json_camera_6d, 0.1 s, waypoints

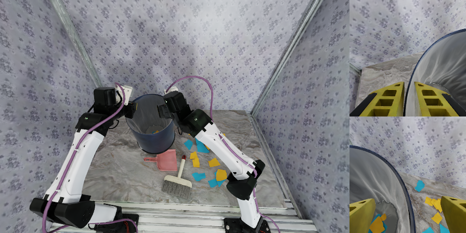R -19 -53 663, -23 -36 90, 96 -25 15, 79. L -204 -59 663, 22 -32 92, 95 27 -14, 9. Camera 831, -2 -68 -73
{"right": {"position": [-0.019, -0.053, 0.663], "rotation": [-0.168, -0.900, -0.402, 0.957, -0.246, 0.151], "gripper": 0.079}, "left": {"position": [-0.204, -0.059, 0.663], "rotation": [0.205, -0.909, -0.362, 0.953, 0.270, -0.139], "gripper": 0.009}}

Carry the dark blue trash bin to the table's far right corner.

{"right": {"position": [-0.021, -0.052, 0.664], "rotation": [-0.173, -0.900, -0.400, 0.955, -0.252, 0.153], "gripper": 0.075}, "left": {"position": [-0.203, -0.060, 0.663], "rotation": [0.201, -0.910, -0.363, 0.954, 0.266, -0.138], "gripper": 0.000}}
